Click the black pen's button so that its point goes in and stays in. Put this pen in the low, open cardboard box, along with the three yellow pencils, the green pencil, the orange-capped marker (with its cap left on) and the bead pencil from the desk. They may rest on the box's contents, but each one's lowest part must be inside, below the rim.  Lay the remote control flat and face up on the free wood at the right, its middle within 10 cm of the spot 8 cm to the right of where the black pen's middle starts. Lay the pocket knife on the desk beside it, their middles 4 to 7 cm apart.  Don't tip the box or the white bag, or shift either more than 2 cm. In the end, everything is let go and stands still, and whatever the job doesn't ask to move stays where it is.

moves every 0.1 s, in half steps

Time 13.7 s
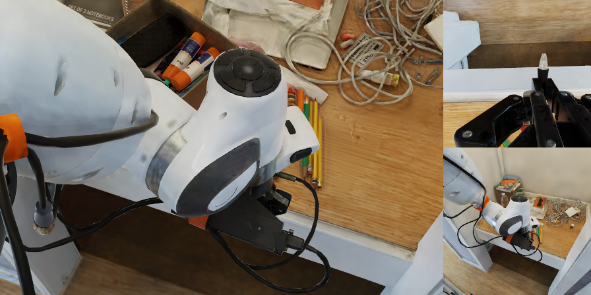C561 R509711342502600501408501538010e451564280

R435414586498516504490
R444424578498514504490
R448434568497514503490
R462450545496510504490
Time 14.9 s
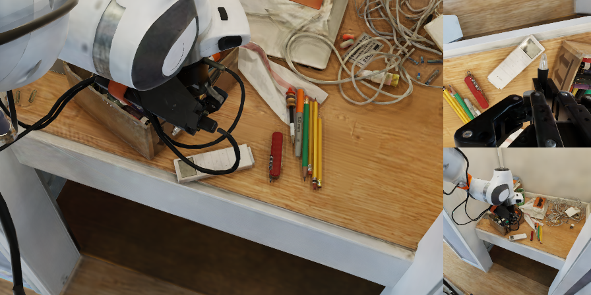C561 R488695374501600502414500552010e445564283

R453496553494512503490
R459496548494512503490
R462494545496510504490
R464494541496510504490
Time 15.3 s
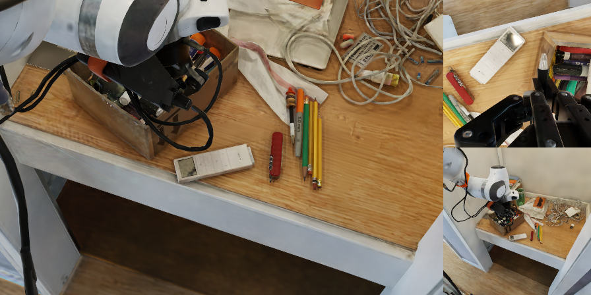C561 R483695382501600502417500555010e444566287

R469494534496508504490
R476494521496508504490
R478494514493506504490
R480492510493506504490
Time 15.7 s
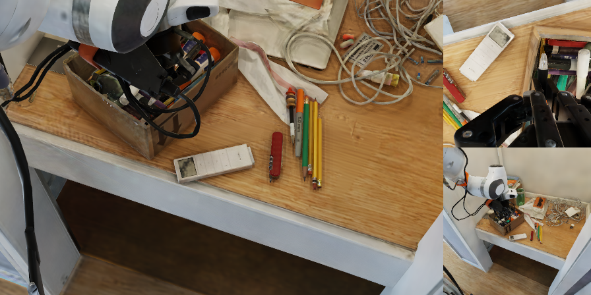C561 R480695386502600502418500557010e444567290

R480492510496506504490
R480492513496506504490
R478492512496506504490
R478492512496506504490
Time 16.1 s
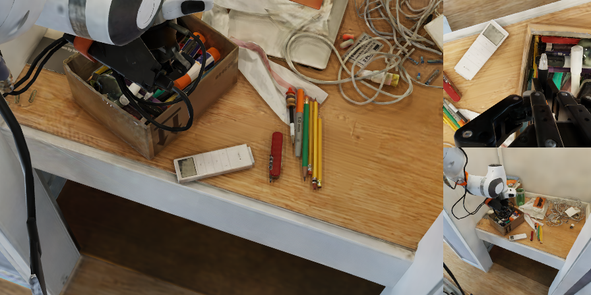C561 R478695389502600502418500558010e443568291

R481494506496506504490
R486494502496504504490
R487494498494504505490
R490492495494504505490
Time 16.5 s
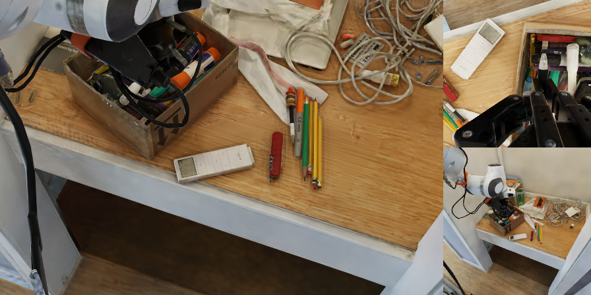C561 R477695390502600502419500558010e443568292

R489492494496504504490
R489492494496504504490
R490492495496504504490
R493492495
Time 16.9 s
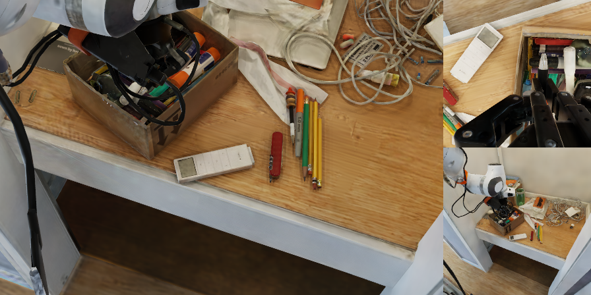C561 R476695390500600500420500559010e443568292

R499494499
R503496497
R503500497
hold
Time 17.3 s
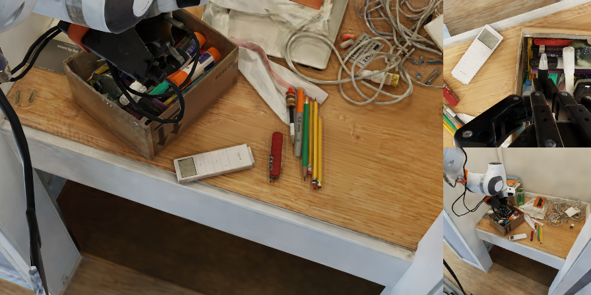C561 R476694390500600499420500560010e443568293

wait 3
R503514519500494500490
R508530539500490500490
R509558543500488500490
R509584543500488500490
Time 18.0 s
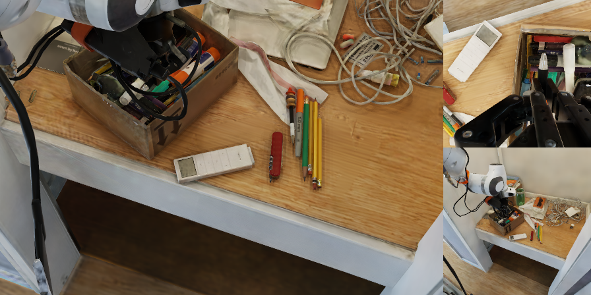C561 R477697392500600499419501559010e443570296

R508598533503490500490
R507602529503492500490
R506586522504494499490
R505568520506494500490
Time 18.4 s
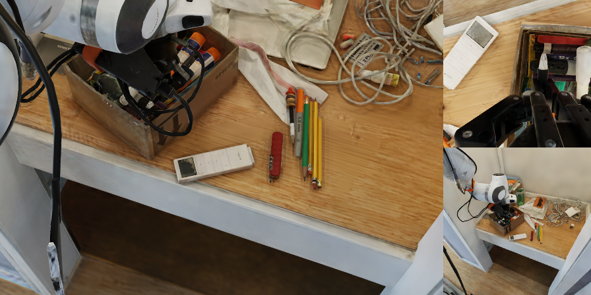C561 R477711393500600497418502558010e444576304

R505540520506494500490
R503520519506494500490
R503508519504494502490
R503504516506494503490
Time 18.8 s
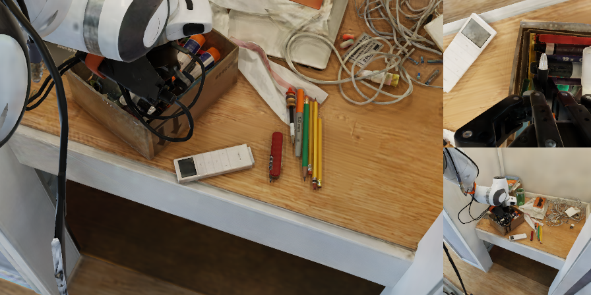C561 R477714394501600498418502558010e445578306

R502504514504494502490
R502506511504494502490
R504506510504496502490
R504506507
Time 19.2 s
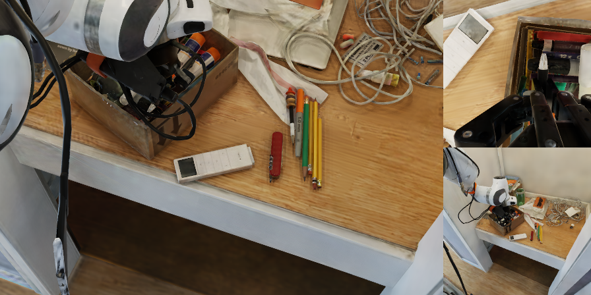C561 R477714395500600499417501556010e445578306

R504504504
hold
hold
hold
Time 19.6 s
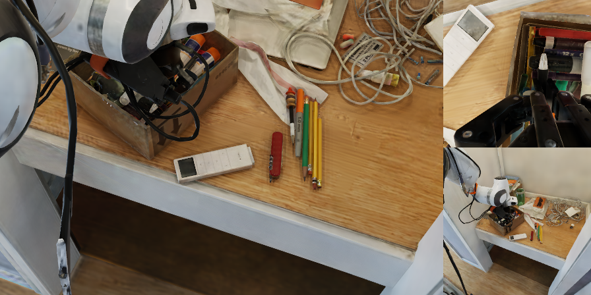C561 R478715396500600500417500555010e446578307

hold
hold
hold
R500498497500500500514
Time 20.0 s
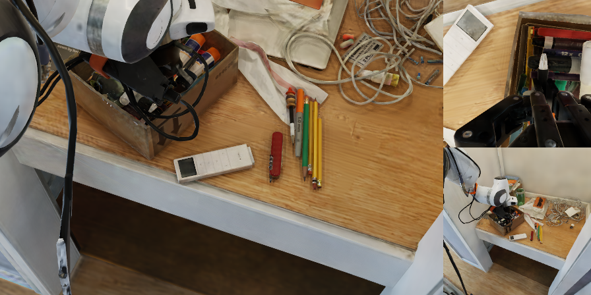C561 R478715396500600500417500555010e446578307

R500498497500500500513
R500498497500500500513
hold
R500476497
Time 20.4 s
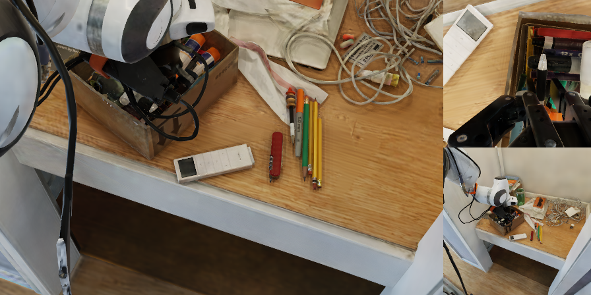C561 R478715396500600500417500556024e446578306

R500454497
R509418492500500500521
R518390484497498500521
R556402460497488500518
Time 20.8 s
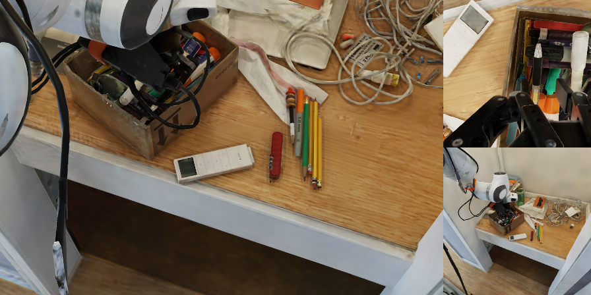C561 R479706397499600502416499555040e446576303

R592426441496478498509
R621462423496470498500
R632490410493468498500
R628510409493468498500
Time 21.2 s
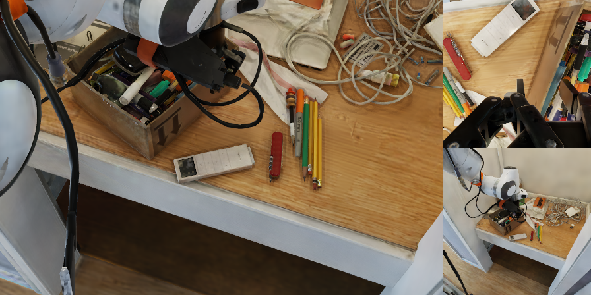C561 R497700390500600502410499544045e450573297

R619518411494468500500
R613528416494470500500
R612538421496470498500
R613548425497472500500
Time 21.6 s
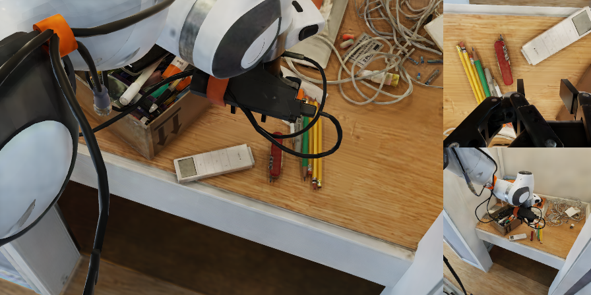C561 R515703377499600500405499530045e457574295

R614556429499472499500
R615558434499474499500
R616558438499474499500
R605558449500476500500
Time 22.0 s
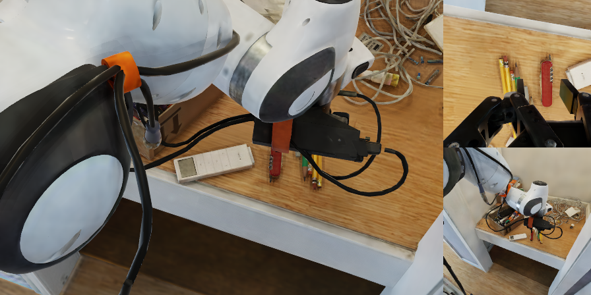C561 R532711365500600500401500517045e465577295

R593560459500478500500
R563568478500484500500
R538574495500490500500
R515574508
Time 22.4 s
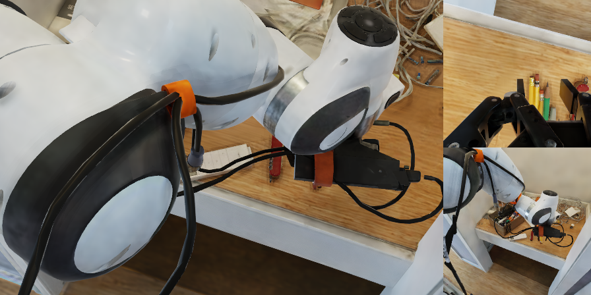C561 R542720359500600499400500510045e472582297

R505568514
R504546513
R505526512
R508510509
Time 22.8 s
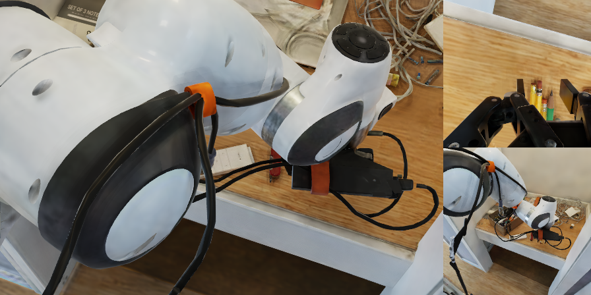C561 R542727360500600499400500509045e474586300

R507502507
R505500506
R504502504
R503502503
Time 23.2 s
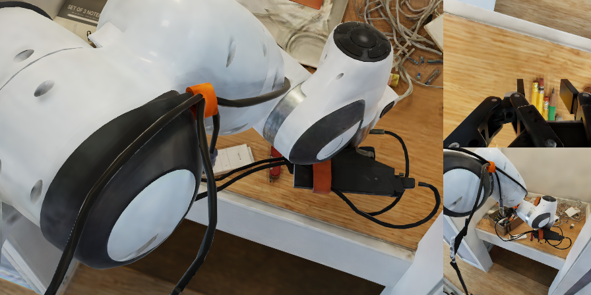C561 R542727361500600499400500509045e474587300

R501502501
hold
hold
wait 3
R503514503500498500483
